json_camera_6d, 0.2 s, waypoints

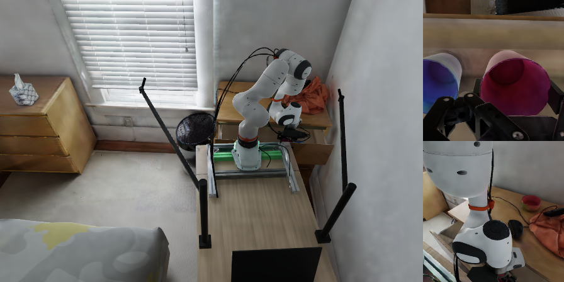R 530 13 2022, 0 71 70, -100 -6 5, 75. Camera 1310, 0 -71 -71
{"arm": {"position": [0.530, 0.013, 2.022], "rotation": [-0.076, 0.701, -0.709, -0.997, -0.056, 0.051], "gripper": 0.075}}

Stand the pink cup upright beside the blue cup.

{"arm": {"position": [0.534, 0.028, 2.051], "rotation": [-0.071, 0.722, -0.688, -0.997, -0.047, 0.054], "gripper": 0.035}}
